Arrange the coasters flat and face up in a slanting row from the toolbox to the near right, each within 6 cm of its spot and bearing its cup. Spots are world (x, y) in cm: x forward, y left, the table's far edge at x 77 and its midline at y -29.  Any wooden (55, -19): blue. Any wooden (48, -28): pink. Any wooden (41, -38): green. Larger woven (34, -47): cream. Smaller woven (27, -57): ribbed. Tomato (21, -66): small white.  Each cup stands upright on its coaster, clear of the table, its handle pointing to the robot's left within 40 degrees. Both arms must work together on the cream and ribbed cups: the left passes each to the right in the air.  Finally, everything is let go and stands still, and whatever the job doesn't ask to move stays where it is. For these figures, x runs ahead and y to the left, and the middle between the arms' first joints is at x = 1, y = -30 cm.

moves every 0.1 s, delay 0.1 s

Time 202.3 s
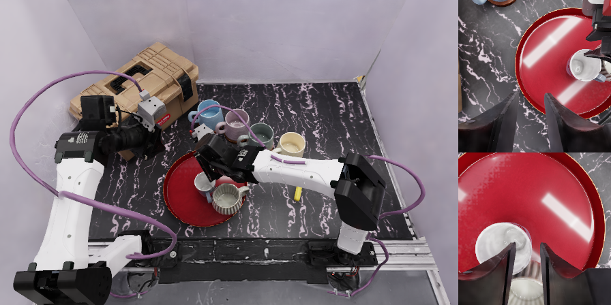C559 R478683347453571552577504564028 L447650349551565557574501433027

R499497500
R499497500
R499497500
R499497500
R499497500
R500505499500501501500
R501512499500503501500
R501521498500503501500
R499525499500503501500
R496524501501502502500
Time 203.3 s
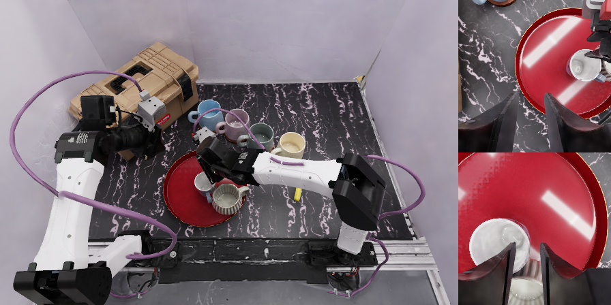C559 R479687345454572552578504563028 L447650349551565557574501433027

R494524502501502502500
R494520503
R495515502
R496509502
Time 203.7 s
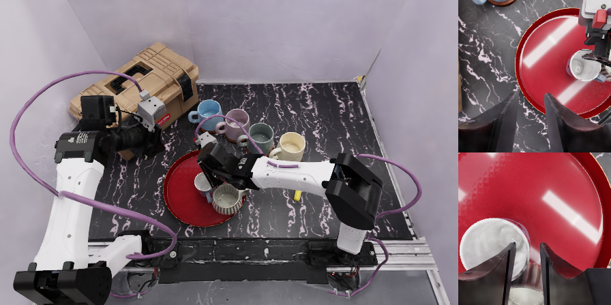C559 R479692345454572552578505562028 L447650349551565557574501433027

R497506502
R498507502
R498507502
R499507501501500500472
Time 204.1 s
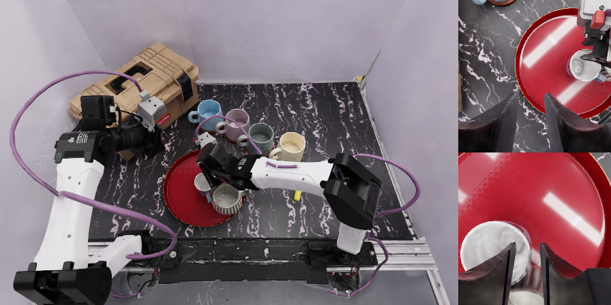C559 R478692346453571553578505562028 L447650349551565557574501433027

R499507500500500500472
R500504500500500500482
R501503500500500499495
R501502500500500499495
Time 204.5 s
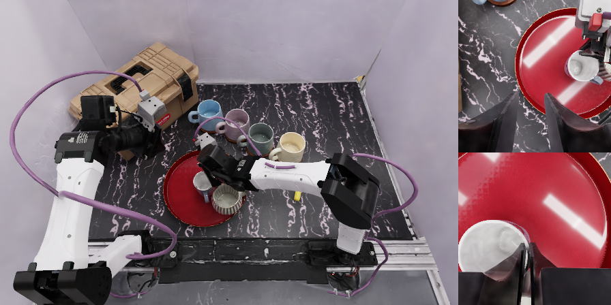C559 R477693346453570554578506562006 L447650349551565557574501433027

R501502500500500499495
R501494500
R501486499
R502470500
R502455499
R500441500
R497429502502500503495
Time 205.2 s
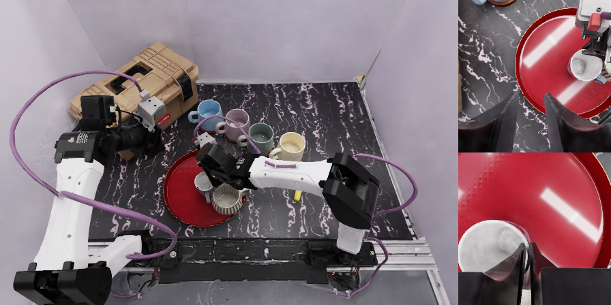C559 R478688346457574552579503561006 L447650349551565557574501433027

R497429501502500505495
R500434500502500505495
R502447499502500505495
R503456499503500505495
